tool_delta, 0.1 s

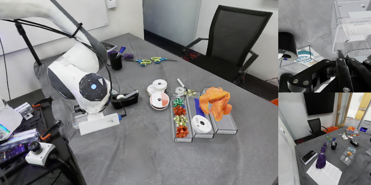R -246 503 483, -35 77 54, -91 -14 -38, 3. Camera 620, -4 66 75, 100 7 0

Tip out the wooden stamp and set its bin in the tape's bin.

R511495514500503500497
